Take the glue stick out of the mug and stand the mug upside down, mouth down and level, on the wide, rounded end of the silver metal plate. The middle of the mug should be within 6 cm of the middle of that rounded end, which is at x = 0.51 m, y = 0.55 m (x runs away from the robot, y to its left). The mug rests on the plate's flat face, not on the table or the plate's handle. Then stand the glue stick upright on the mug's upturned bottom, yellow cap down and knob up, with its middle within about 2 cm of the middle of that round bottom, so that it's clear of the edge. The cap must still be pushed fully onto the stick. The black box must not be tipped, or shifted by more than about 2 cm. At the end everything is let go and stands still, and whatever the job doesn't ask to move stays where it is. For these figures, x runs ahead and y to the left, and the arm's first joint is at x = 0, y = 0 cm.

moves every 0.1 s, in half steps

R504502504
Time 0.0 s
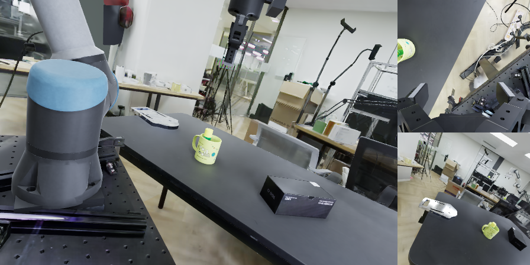C517 R520498393501600501487501401085

R515510516500506500500
R532524536500512500500
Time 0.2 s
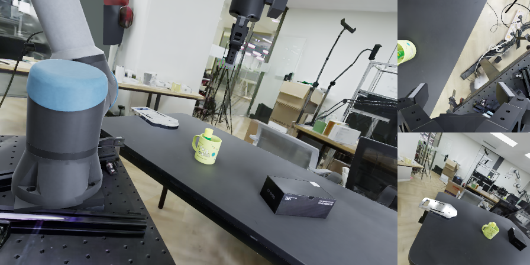C517 R522499395502600501485501401085

R546540559500518500500
R554554582500520503500
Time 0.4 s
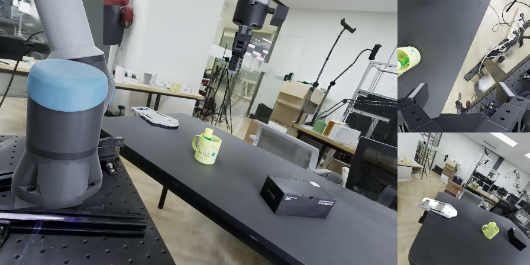C517 R526503400502600501479501402085

R556568599500524503500
R553584616500528503500
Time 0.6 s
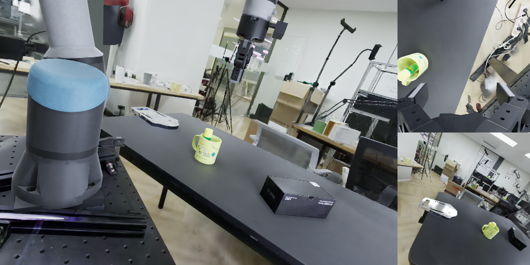C517 R531509409501600501472501404085

R544598630500530500500
R530610641500530500500
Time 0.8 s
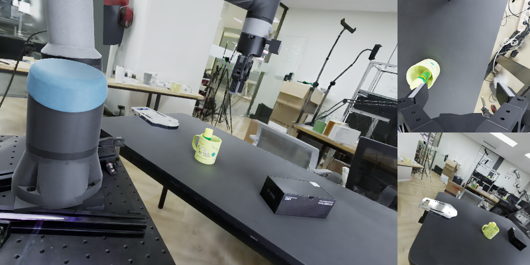C517 R535515418501600501465501406085

R516618643499530501500
R500622639499530501500
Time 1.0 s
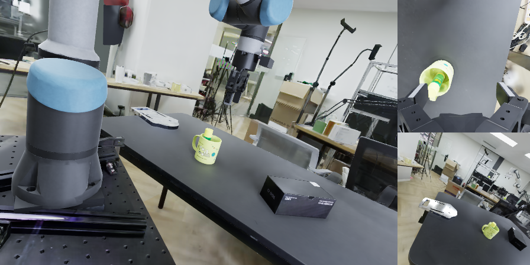C517 R537528434501600500454501411085

R488620628499528501500
R477612614499524501500
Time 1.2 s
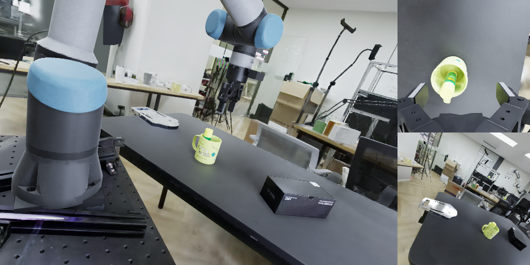C517 R536539445501600500447500416085

R473598593499520501500
R473578570499516501500
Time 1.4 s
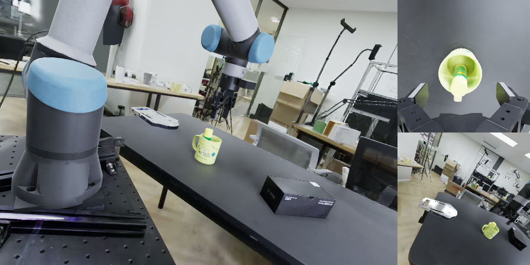C517 R533547454500600500441500419085

R481550541500510500500
R490524518
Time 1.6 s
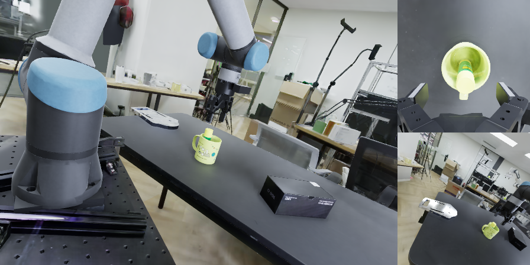C517 R532551457500600500439500421085

R496506504
R497504500
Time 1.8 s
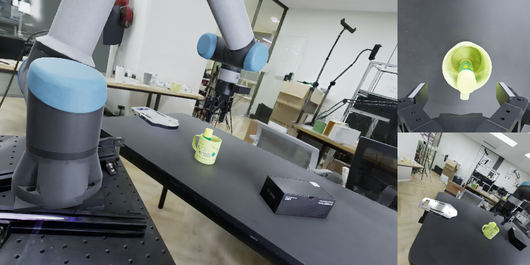C517 R532551458501600500439500421085

R497504500
R497504500
R496504499
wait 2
